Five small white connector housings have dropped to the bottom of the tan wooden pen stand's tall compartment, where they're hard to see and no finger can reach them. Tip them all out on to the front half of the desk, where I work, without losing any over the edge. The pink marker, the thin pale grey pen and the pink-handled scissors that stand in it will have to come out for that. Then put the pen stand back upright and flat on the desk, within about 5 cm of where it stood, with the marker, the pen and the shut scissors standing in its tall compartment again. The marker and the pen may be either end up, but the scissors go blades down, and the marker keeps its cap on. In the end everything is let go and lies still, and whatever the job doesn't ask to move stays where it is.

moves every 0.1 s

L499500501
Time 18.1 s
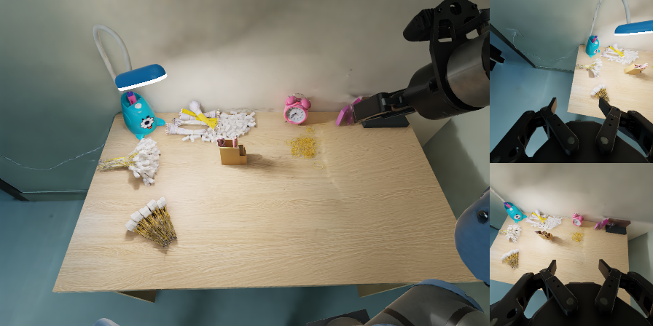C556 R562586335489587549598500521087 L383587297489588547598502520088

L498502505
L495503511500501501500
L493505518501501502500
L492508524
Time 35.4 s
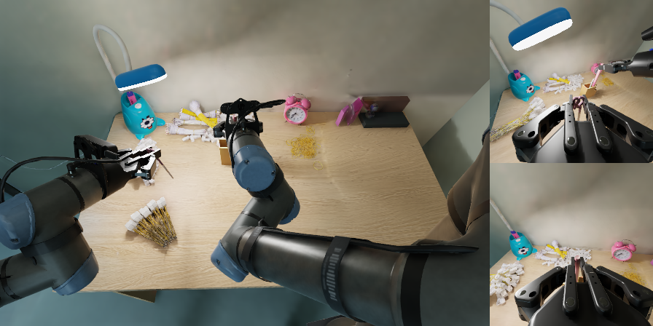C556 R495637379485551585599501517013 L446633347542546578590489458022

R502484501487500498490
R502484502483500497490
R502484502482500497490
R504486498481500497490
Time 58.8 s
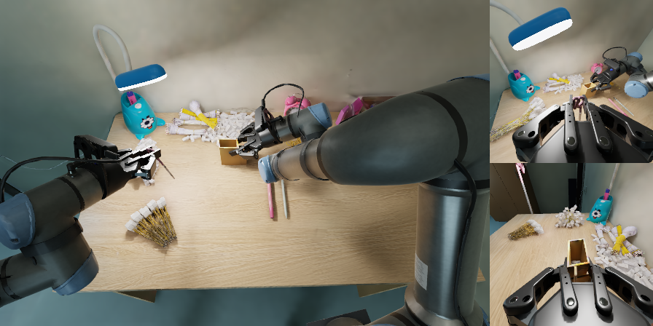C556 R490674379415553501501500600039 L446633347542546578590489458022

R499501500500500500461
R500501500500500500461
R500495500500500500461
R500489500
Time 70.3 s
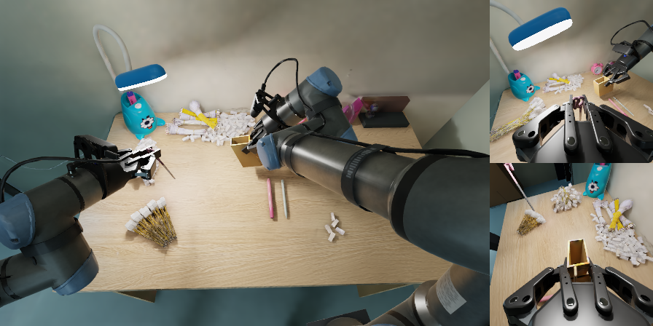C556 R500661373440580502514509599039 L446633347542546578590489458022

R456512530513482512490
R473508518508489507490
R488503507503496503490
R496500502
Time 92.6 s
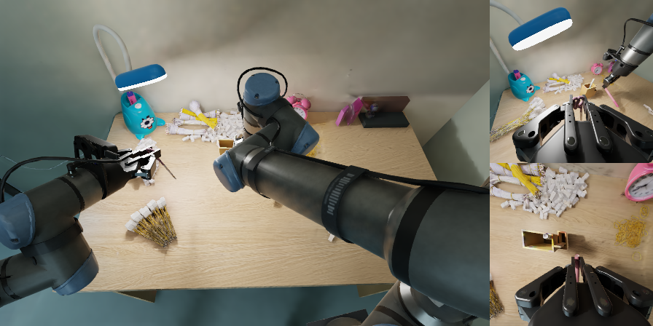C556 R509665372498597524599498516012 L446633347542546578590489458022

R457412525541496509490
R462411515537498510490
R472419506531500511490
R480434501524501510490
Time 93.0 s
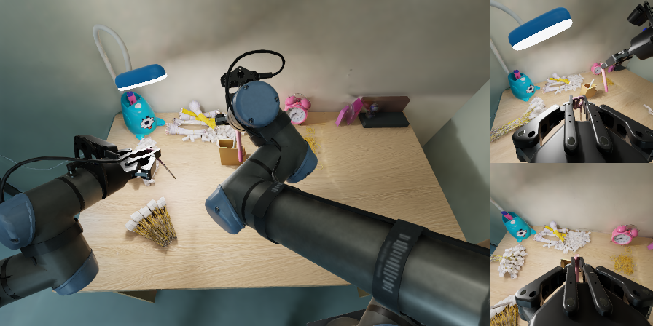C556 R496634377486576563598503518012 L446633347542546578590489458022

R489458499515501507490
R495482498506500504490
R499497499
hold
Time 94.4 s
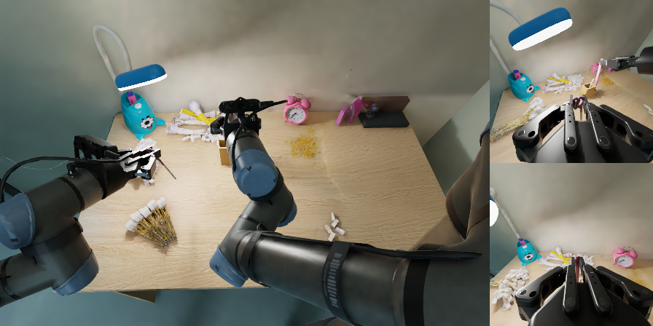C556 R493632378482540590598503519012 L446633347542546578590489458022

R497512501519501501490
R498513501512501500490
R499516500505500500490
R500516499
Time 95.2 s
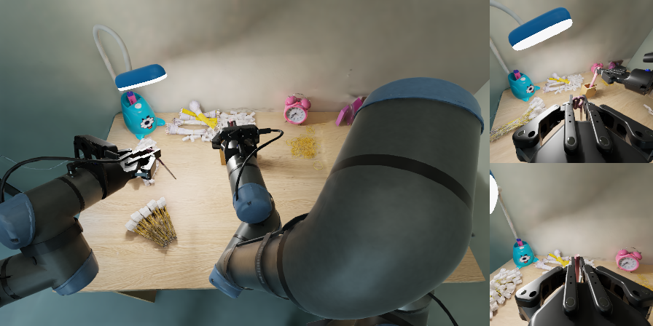C556 R492642378482527594598502519012 L446633347542546578590489458022

R501516500
R501516499
R502516499
R501516499
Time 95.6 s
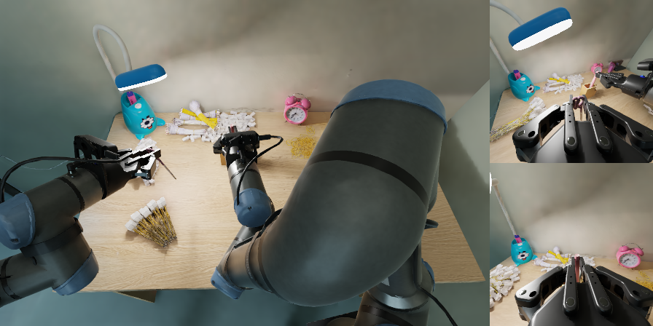C556 R493648378482527594598502519012 L446633347542546578590489458022

R501516500
R501516500
R501515500
R501515500
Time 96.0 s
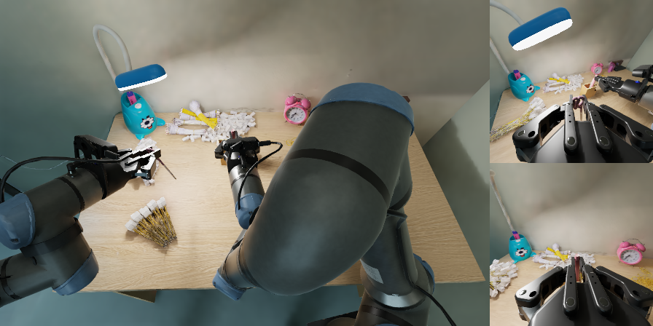C556 R493653378482527594598502519012 L446633347542546578590489458022

R501516500
R501515500
R500514500
R500510500
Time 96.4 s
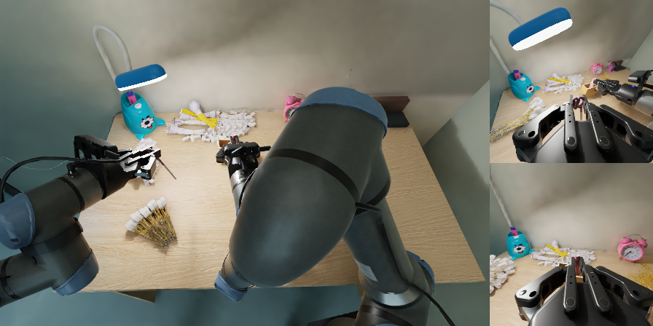C556 R494658378482527594598501519012 L446633347542546578590489458022

R500508500
R500506500
R500505500
R499503500
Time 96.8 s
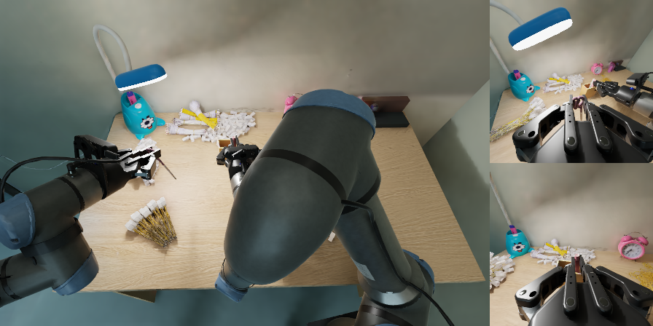C556 R494661377482527594598501519012 L446633347542546578590489458022

R499501500500500500522
R499501501500500500522
R499500501500500500522
R499500501500500500512
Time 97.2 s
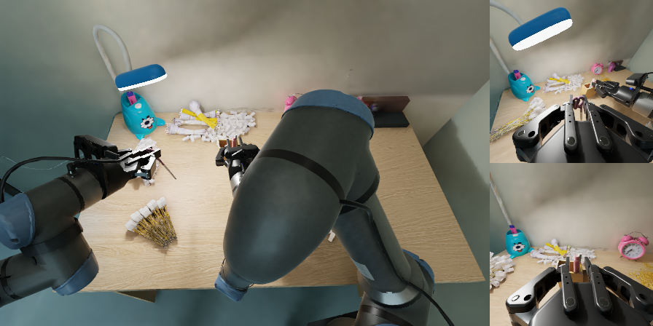C556 R494661378482527594598502519034 L446633347542546578590489458022

R500496496500500500540
R501491492500500500540
R502488489500500500540
R502487490500500500540
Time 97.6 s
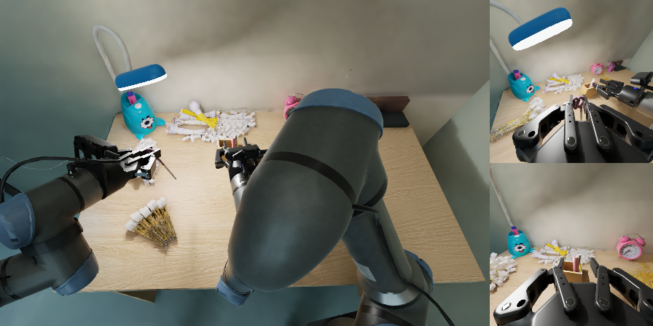C556 R494659376482527594598501518058 L446633347542546578590489458022

R502488490500500500530
R501487489500500500516
R501492493
R500496497
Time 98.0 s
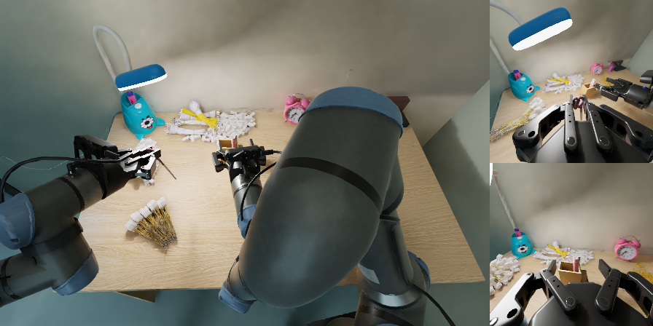C556 R495654372482527594598501518087 L446633347542546578590489458022

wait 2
R502499501
R509497502498497498500
R518494504495494496500
R529491504493491495500
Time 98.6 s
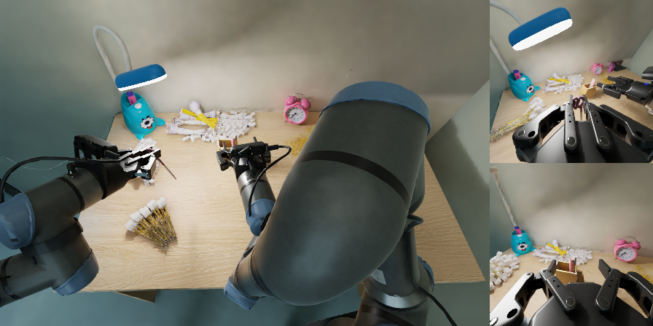C556 R499653373478531592597499523087 L446633347542546578590489458022

R536489501492490495500
R543488494492488495500
R546488486491486495500
R546489478491485496500
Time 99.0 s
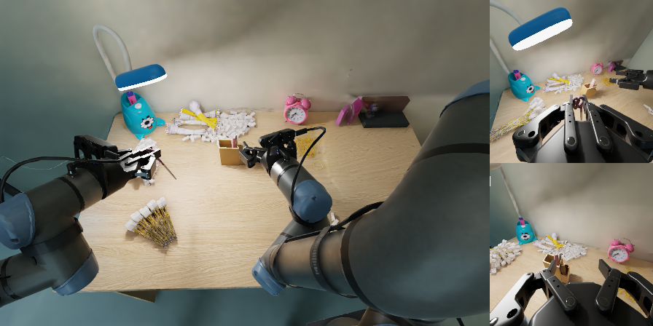C556 R514649371467543584592496538087 L446633347542546578590489458022

R544489471492486498500
R539491467494487499500
R532492467495489500500
R523494472497491501500
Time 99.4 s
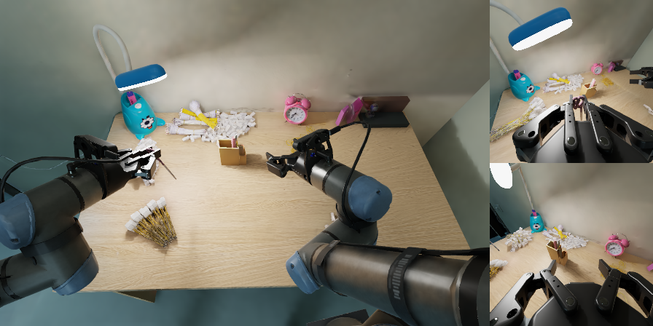C556 R527646360455549574585499553087 L446633347542546578590489458022

R514496481498495501500
R507499491
R502499498
hold
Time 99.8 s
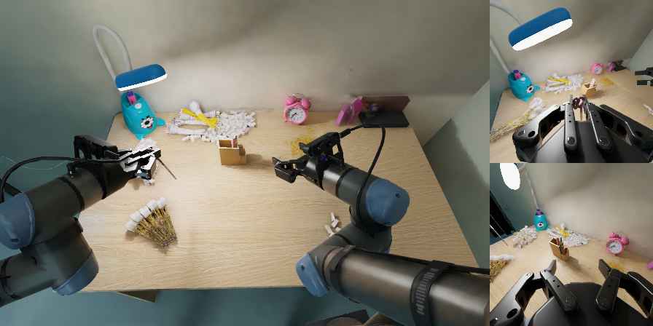C556 R530645356452550572583500555087 L446633347542546578590489458022

hold
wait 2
L501501503499499500490
L504502511498497501490
L509504522496495502490
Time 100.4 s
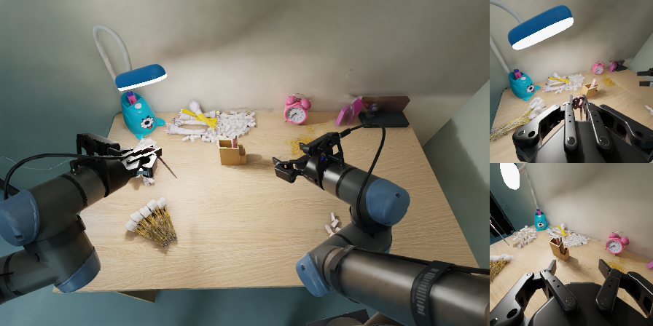C556 R530645356452550572583500555087 L446634349540548578591489460022

L516504532496493503490
L524503539496490503490
L532501544497488502490
L540498545499486501490
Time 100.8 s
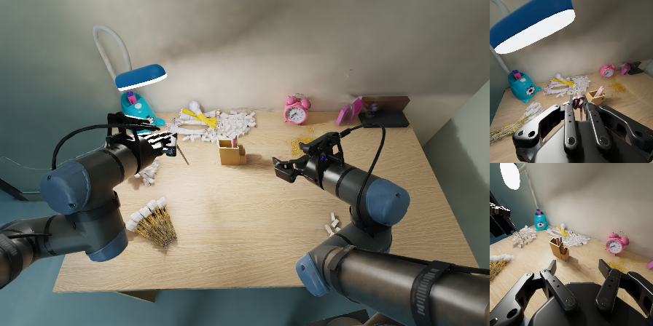C556 R530645356452550572583500555087 L455634363528553580596491473022

L547495543501486501490
L552493537503486500490
L552491530504487499490
L548491521505489497490
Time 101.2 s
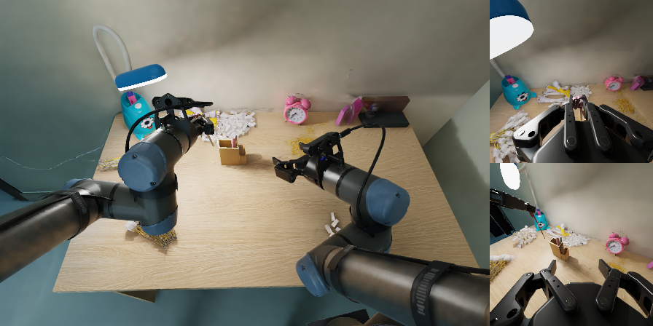C556 R530645356452550572583500555087 L471632375515550585599491488022

L540492513504492497490
L526495507503495498490
L512498503
L503500501
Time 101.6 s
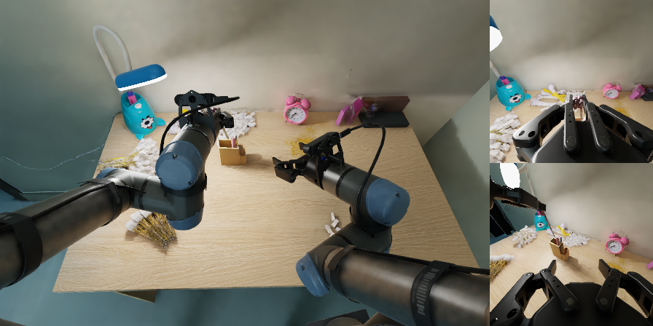C556 R530645356452550572583500555087 L481630379509546588599489495022

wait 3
L502504501500500502490
L503507501500500505490
L503510501500500507490
L503510501500500507490
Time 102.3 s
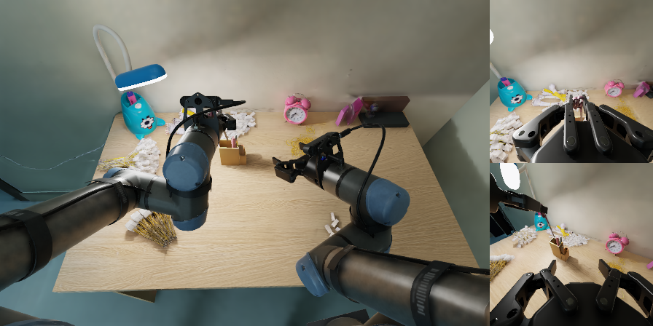C556 R530645356452550572583500555087 L482633379507547588600495495022

L503511502499500507490
L503511502499500507490
L502513501499500505490
L502515500
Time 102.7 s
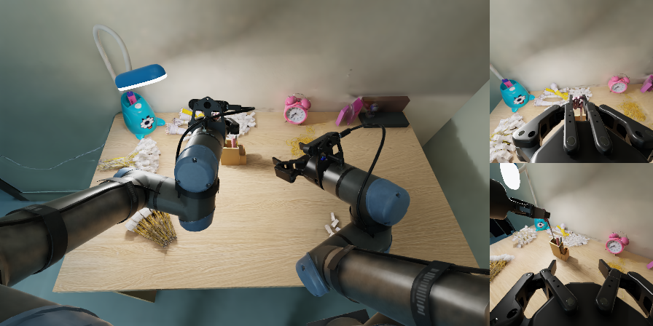C556 R530645356452550572583500555087 L483637380503548588600502495022

L501516500
L501517499
L500517499
L501517499
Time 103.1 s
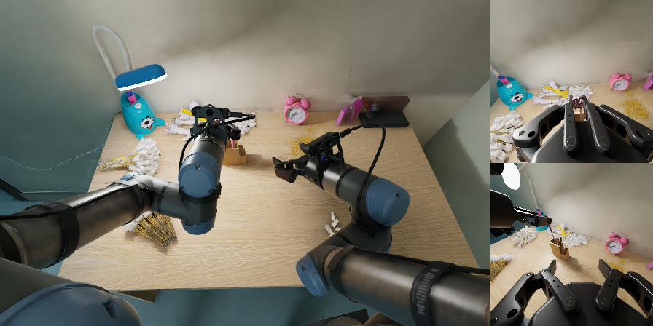C556 R530645356452550572583500555087 L484642380503548588600502495022

L501517499
L501517499
L500517499
L500518499
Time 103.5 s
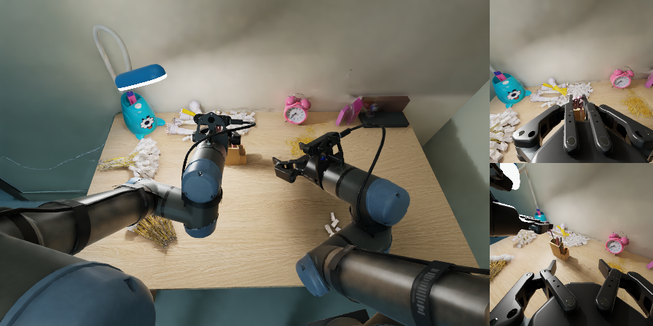C556 R530645356452550572583500555087 L484647380503548588600502495022

L501518499
L501517499
L501517499
L500517499
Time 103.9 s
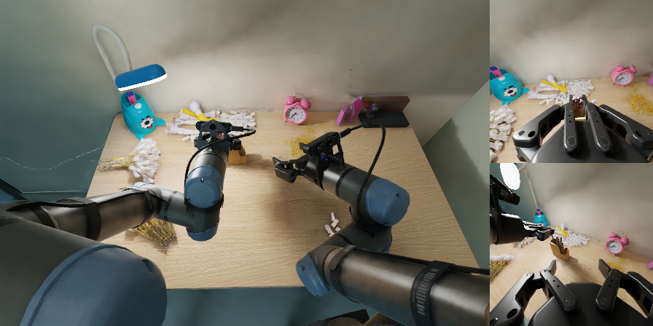C556 R530645356452550572583500555087 L484654380503548588600502495022

L501517499
L501517499
L501514499
L500510499
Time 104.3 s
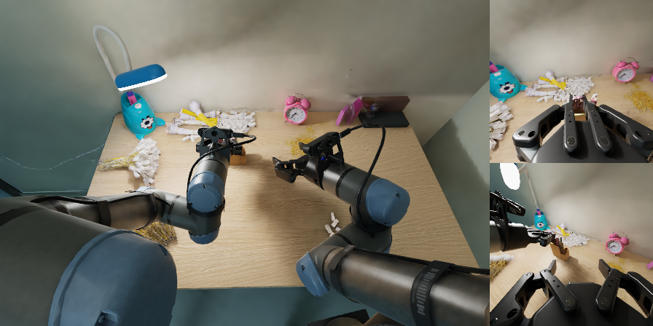C556 R530645356452550572583500555087 L485659380503548588600502495022

L500505499
L500504499
L500502499500500500514
L500502499500500500512
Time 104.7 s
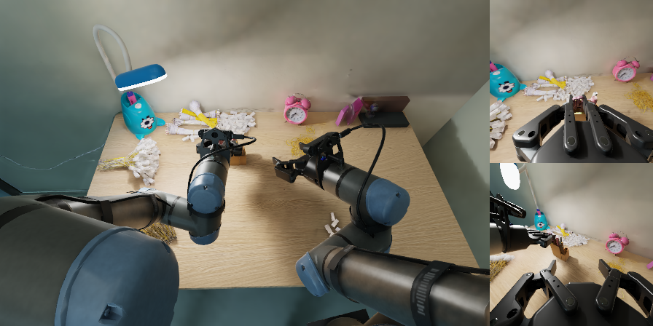C556 R530645356452550572583500555087 L485660379503548588600502495025

L500501500500500500512
L500501500500500500505
L499497495
L499493491
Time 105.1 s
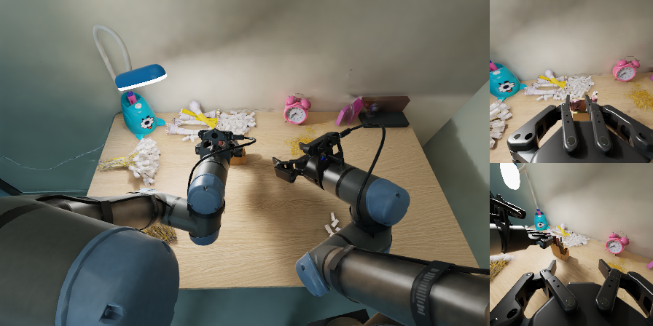C556 R530645356452550572583500555087 L485660378503548588600502495034

L499489487
L500488488
L499488488500500500540
L499487489500500500540
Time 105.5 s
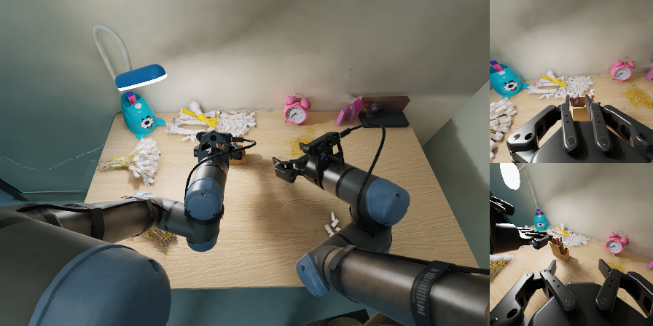C556 R530645356452550572583500555087 L484657374503548588600502495041

L498486489500500500540
L498486490500500500540
L498486490500500500529
L498486490500500500517
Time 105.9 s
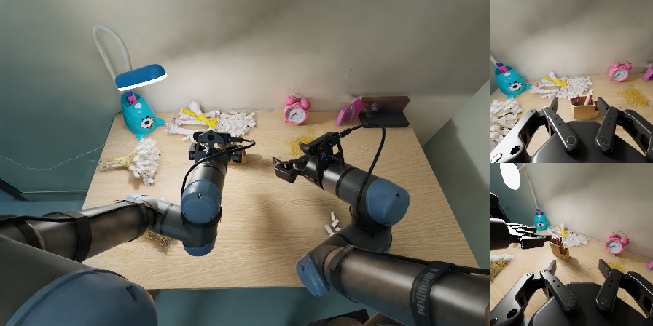C556 R530645356452550572583500555087 L484652370503548588600502495085

L499491493501500500505
L499495497
hold
hold
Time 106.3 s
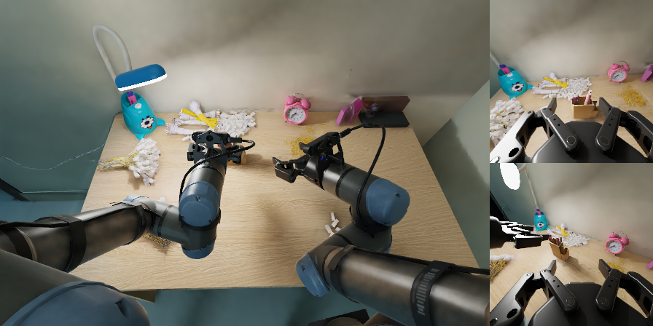C556 R530645356452550572583500555087 L484650369503547588600502495088

hold
hold
hold
hold
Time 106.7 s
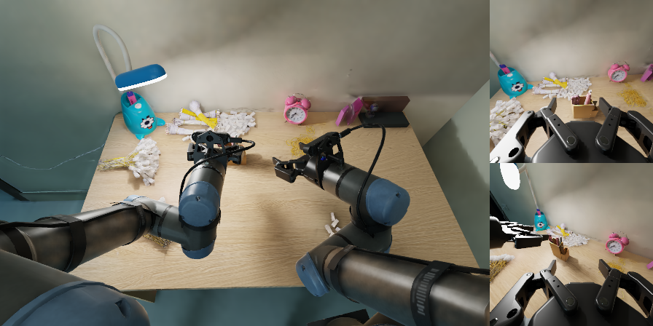C556 R530645356452550572583500555087 L484650369503547588600502495088

hold
hold
hold
hold
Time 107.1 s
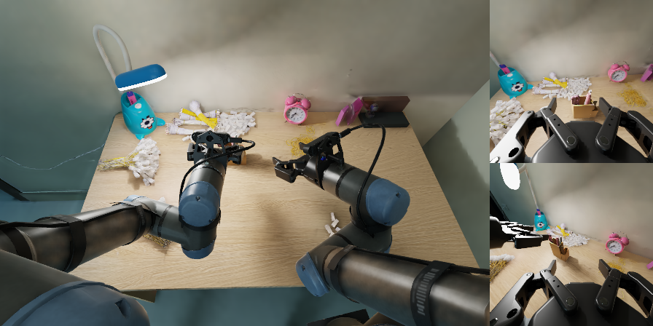C556 R530645356452550572583500555087 L484650369503547588600502495088

hold
hold
hold
hold
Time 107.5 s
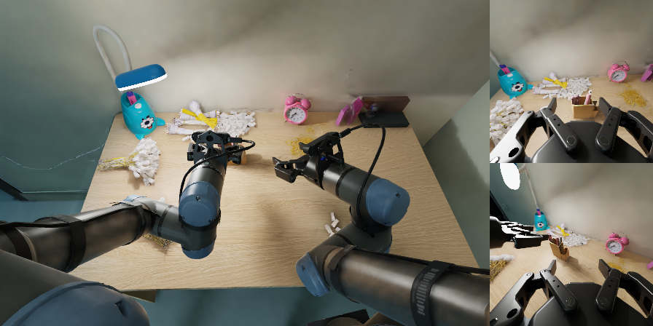C556 R530645356452550572583500555087 L484650369503547588600502495088

done
